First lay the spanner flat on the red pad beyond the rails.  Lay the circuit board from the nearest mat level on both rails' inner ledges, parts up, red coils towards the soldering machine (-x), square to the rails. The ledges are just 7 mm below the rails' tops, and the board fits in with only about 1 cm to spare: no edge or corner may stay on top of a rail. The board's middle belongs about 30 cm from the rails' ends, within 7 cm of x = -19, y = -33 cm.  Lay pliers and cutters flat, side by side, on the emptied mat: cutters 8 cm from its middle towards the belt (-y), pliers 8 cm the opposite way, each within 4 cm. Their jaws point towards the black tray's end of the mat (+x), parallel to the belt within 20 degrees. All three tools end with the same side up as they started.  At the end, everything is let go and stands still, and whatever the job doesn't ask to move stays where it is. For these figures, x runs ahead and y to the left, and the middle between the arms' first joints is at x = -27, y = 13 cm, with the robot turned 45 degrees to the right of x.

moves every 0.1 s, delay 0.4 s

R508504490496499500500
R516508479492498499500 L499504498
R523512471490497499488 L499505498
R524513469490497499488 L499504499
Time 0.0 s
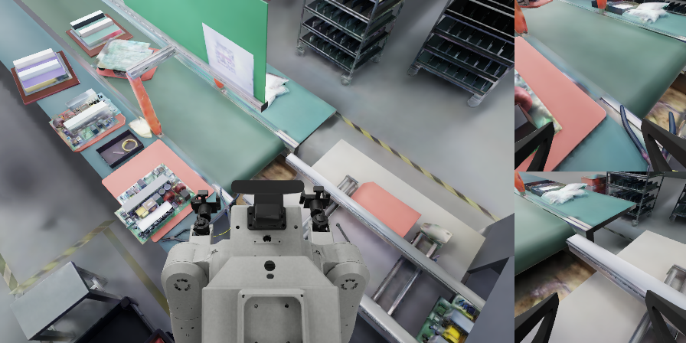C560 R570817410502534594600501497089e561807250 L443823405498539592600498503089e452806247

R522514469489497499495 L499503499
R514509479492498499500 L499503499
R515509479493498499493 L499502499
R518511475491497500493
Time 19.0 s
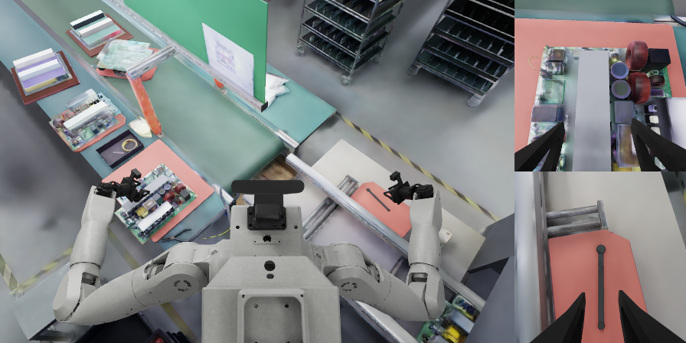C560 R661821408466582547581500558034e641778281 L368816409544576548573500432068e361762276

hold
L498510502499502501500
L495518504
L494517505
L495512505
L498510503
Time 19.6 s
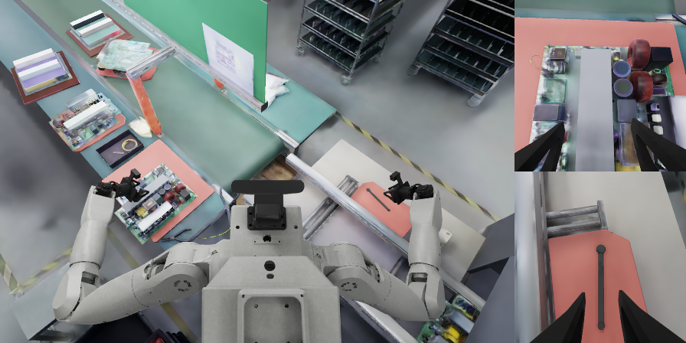C560 R661821408466582547581500558034e641778281 L368817409545576547573500432068e361762277

L498510502
L500510500
L499509501
L499507501
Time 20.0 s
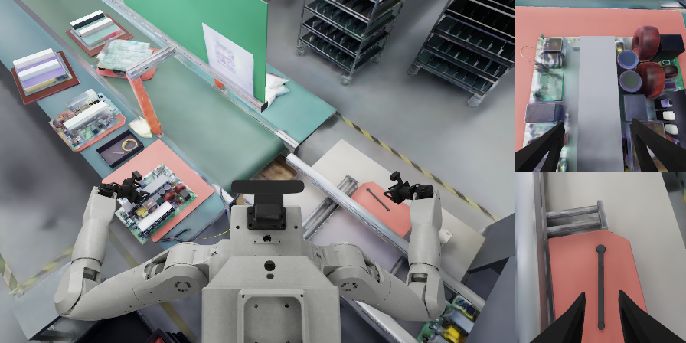C560 R661821408466582547581500558034e641778281 L366824410545577546572500430068e360763280

L499504501
L500505501
L499507501
L499505501
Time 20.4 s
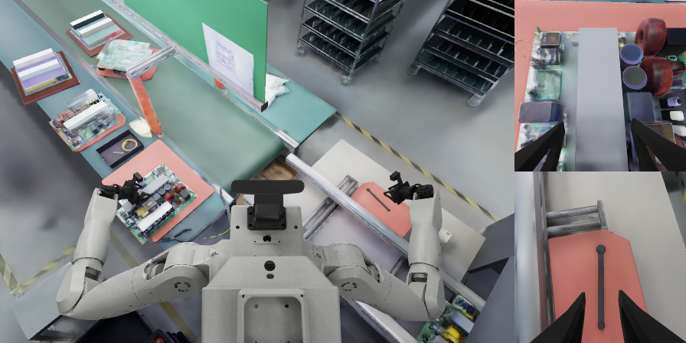C560 R661821408466582547581500558034e641778281 L366827410545577546572500430068e361764281

L499502501500500500460
L499500501500500500460
L499500502501500501460
L497500503501499501460
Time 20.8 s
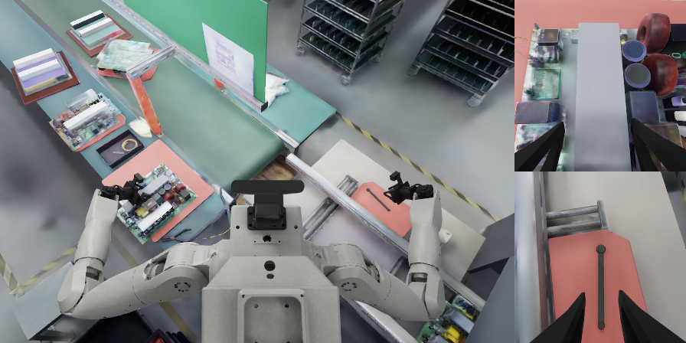C560 R661821408466582547581500558034e641778281 L366829410545577546572500430068e362765281

L497500503501499501460
L497500503501499501460
L497500503
L497500503
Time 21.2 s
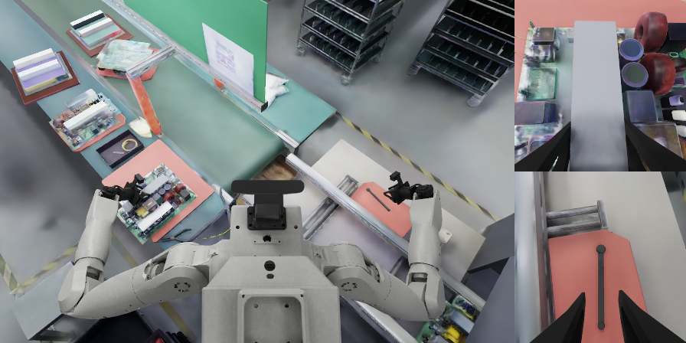C560 R661821408466582547581500558034e641778281 L367830410546577545571498430050e362765281

L498500503
L498500503
L497500503
L497500503
L497500503
L497500503
L497500503
L498500503
L497500503
L497500503
L498500502
L504487510504499499490
L510475518506499496490
L507461516505499497490
L506445515505499497490
L507449514506500497490
L506455517507502496490
L508459519507503495490
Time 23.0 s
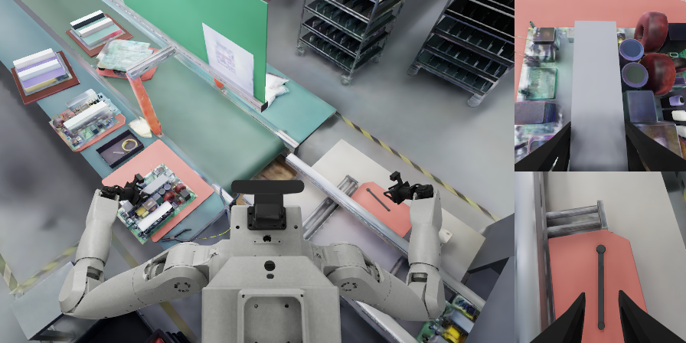C560 R661821408466582547581500558034e641778281 L367830410545577545572498430050e362766281

L511460518507504494490
L511460518507504494490
L511459518507503494490
L507464517507502496490
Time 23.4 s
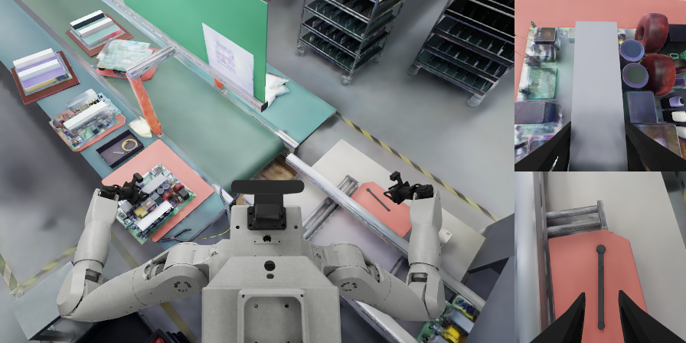C560 R661821408466582547581500558034e641778281 L366827409542579545574499433050e362765279

L505469516506502497490
L503477512504501498490
L504484507503501498490
L504489504502501498490
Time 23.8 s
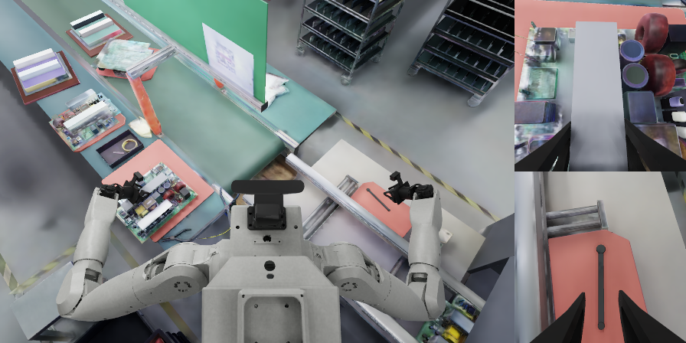C560 R661821408466582547581500558034e641778281 L368824410545577546573498432050e361764280

L503493502
L501496502
L500497502
L499497502
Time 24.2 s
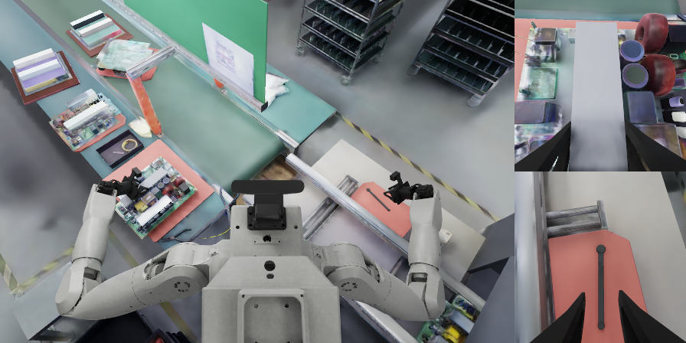C560 R661821408466582547581500558034e641778281 L368819413546575548573500431050e361764281

L499498502
hold
hold
hold
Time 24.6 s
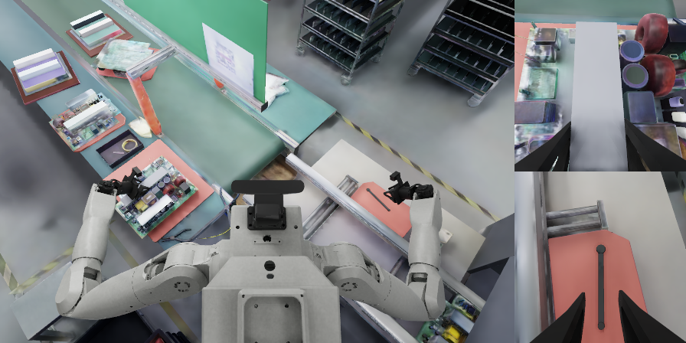C560 R661821408466582547581500558034e641778281 L369818413547574548572499431050e361764281

hold
hold
L512500498499503500490
L525499497499505501490
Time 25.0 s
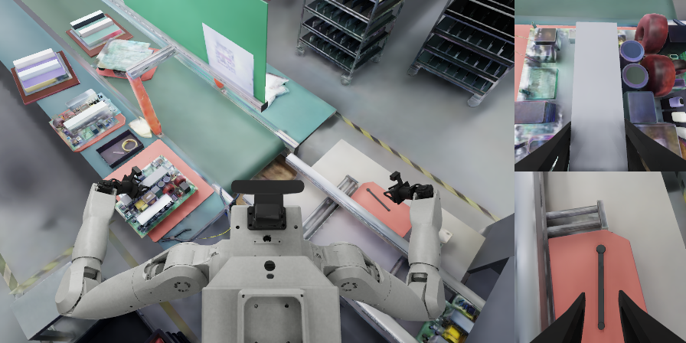C560 R661821408466582547581500558034e641778281 L369817413547574548572500431050e361763281

L537499496498508502490
L543499494497509501490
L542500494497509501490
L524501497498506501490
L522500498499505502490
L526500498500506503490
L536501497500508502490
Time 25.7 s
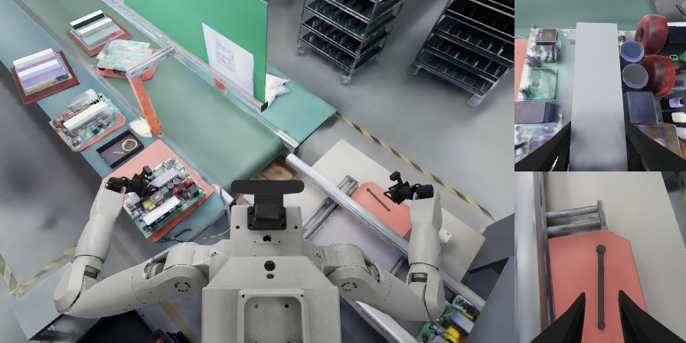C560 R661821408466582547581500558034e641778281 L382816412550575542565499424050e360762282

L530501495498507500490
L530501494498507499490
L530502496499506501490
L535502498500507502490
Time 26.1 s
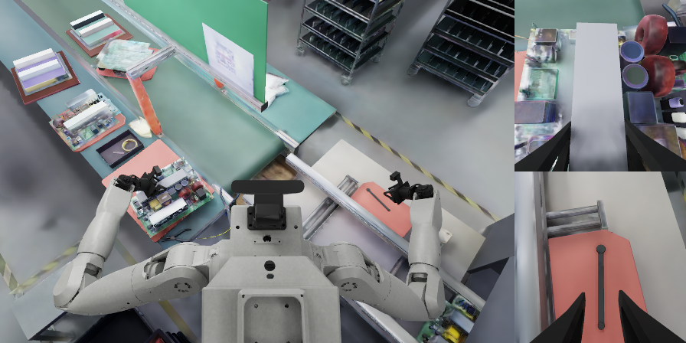C560 R661821408466582547581500558034e641778281 L392816412551577538559501419050e359761284

L527501497500505500490
L528500496500506499490
L532503496500507500490
L539504497500508501490
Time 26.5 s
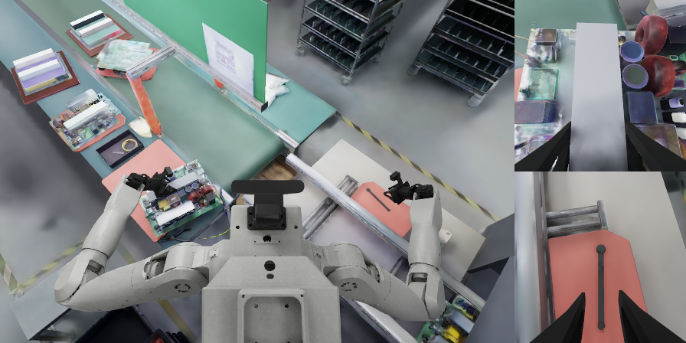C560 R661821408466582547581500558034e641778281 L404816411555577532550500414050e359761287

L530502496499506499490
L530499496499506499490
L533501497500507500490
L539503497500508500490
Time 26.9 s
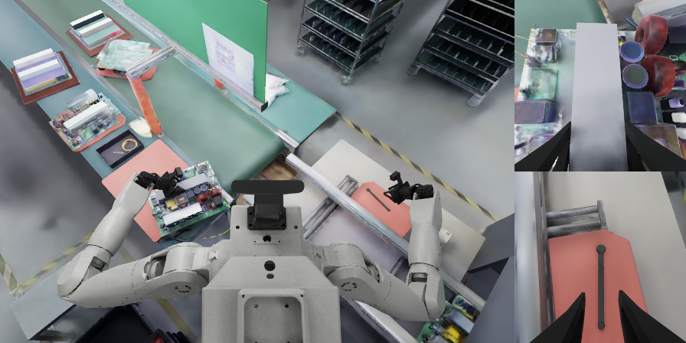C560 R661821408466582547581500558034e641778281 L416816410557578527543500410050e359762291

L531502496499505499490
L533501495499506499490
L536502495500507500490
L541503496500508500490
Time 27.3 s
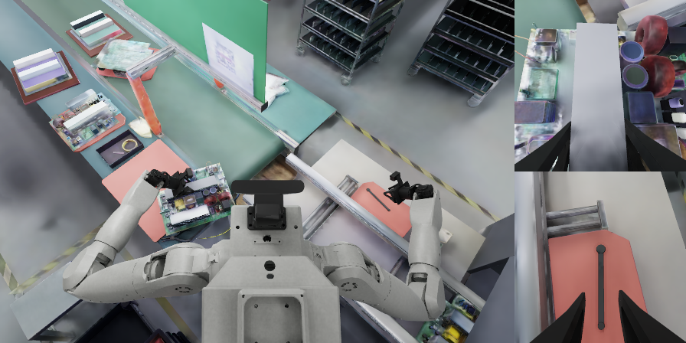C560 R661821408466582547581500558034e641778281 L427816410559578522534500406050e361765295

L533502496499505498490
L535500494499506498490
L539502494499507499490
L543504495499509500490
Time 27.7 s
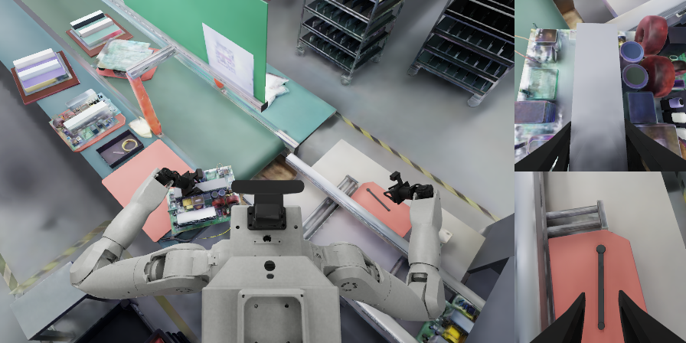C560 R661821408466582547581500558034e641778281 L438816409560578516525501403050e363768300

L535501496499506499490
L536499495499506498490
L539501494499507499490
L545504494499508500490
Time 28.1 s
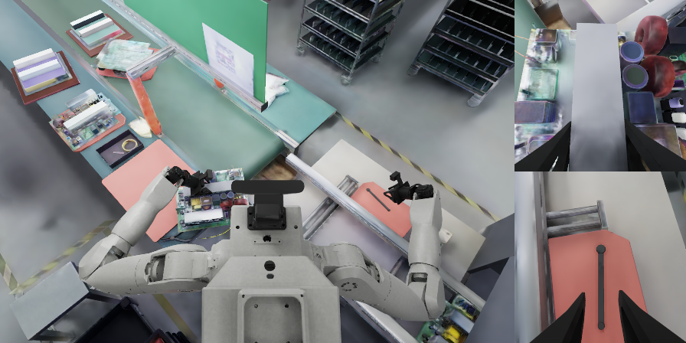C560 R661821408466582547581500558034e641778281 L449816408561578510517500401050e367773305

L537503494499506498490
L538500493498506498490
L541501492498508499490
L545503494499509500490
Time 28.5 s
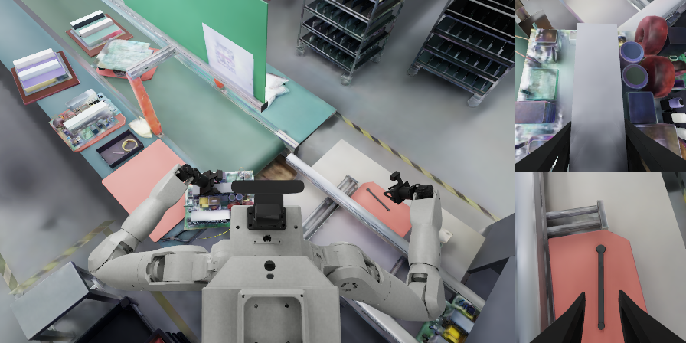C560 R661821408466582547581500558034e641778281 L460815408562578505507501400050e371777311

L539501495499506498490
L539499494498506498490
L541502492498508499490
L547503492498509500490
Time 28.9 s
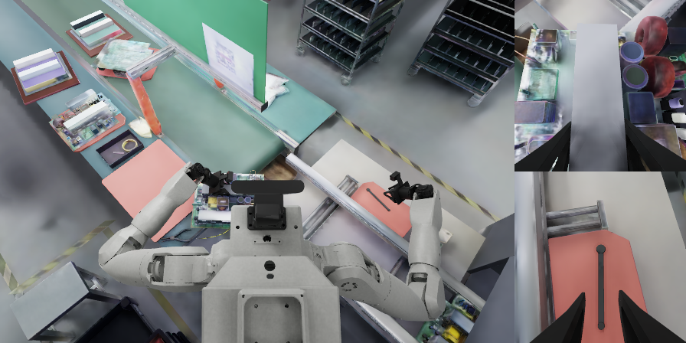C560 R661821408466582547581500558034e641778281 L471816406562578498498500400050e377781318

L540501494499505498490
L541498492498506498490
L543500491497508499490
L549502491498510500490
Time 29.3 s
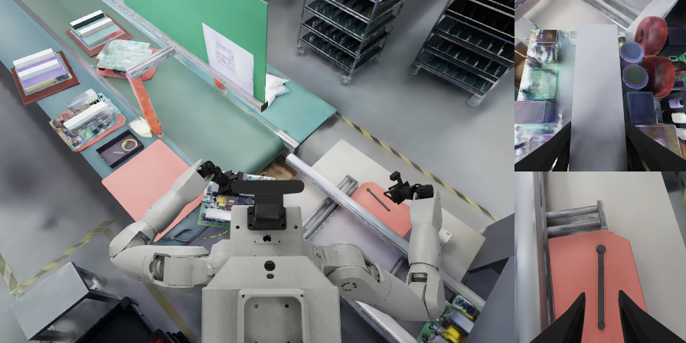C560 R661821408466582547581500558034e641778281 L483816406562578492488500401050e383785325

L542500492499506498490
L542497491498507498490
L543499490497508499490
L550501490498509500490
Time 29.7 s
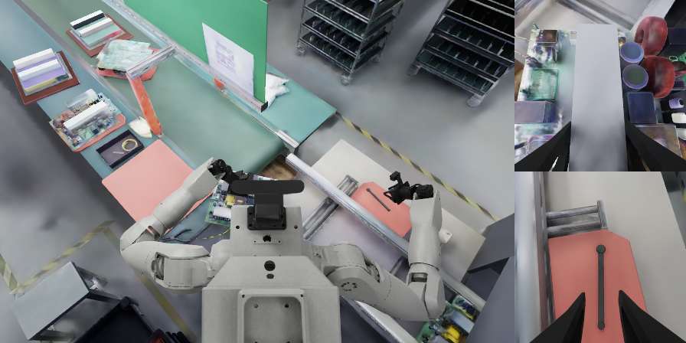C560 R661821408466582547581500558034e641778281 L494816405561578486479499402050e390788332

L543499491499506499490
L544497489498507498490
L545498488497509499490
L551500489498509500490e535502526
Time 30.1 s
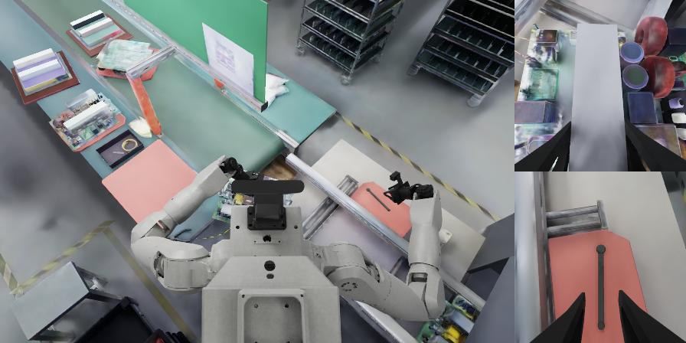C560 R661821408466582547581500558034e641778281 L505817405560577480470498405050e398790338

L543498489498506499490e526500520
L543494488498507498490
L545494488497509499490
L552498489498510500490
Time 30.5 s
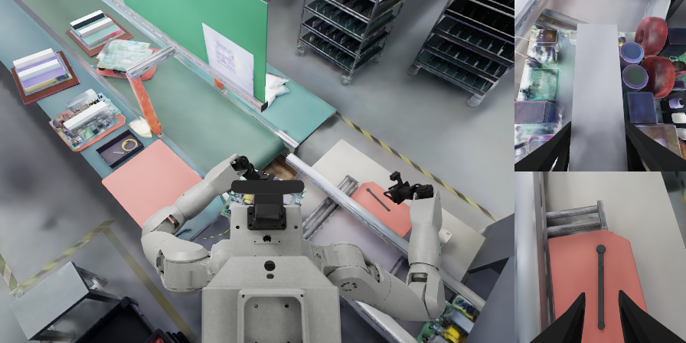C560 R661821408466582547581500558034e641778281 L517817404558577474461498408050e407791345

L545497488499506499490
L545494485498507499490e530497518
L546496484497509500490e533493522
L551497487498510501490
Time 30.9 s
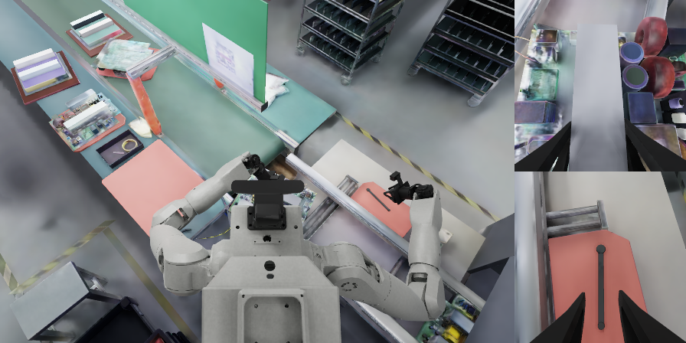C560 R661821408466582547581500558034e641778281 L528817404555577468452498412050e415790353

L543494490499506499490
L545492487499506499490
L547495484497509500490
L552499483497510501490e545489520
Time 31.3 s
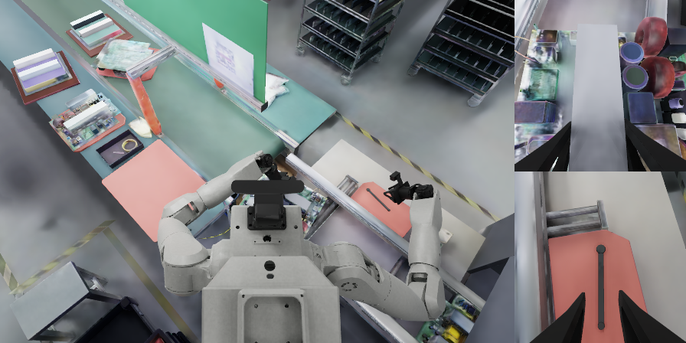C560 R661821408466582547581500558034e641778281 L539818403552576462443497418050e424789360

L544496483498507499490e532490516
L541495484498505499490
L535498486498504500490
L535506488499504501490
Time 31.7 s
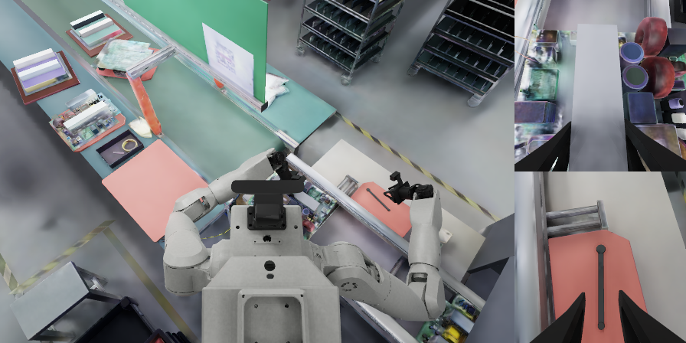C560 R661821408466582547581500558034e641778281 L551818403548576457436497423050e435787365

L534507485499503501490
L531503482498503501490e524495506
L527498482498503500490e519493507
L524496486
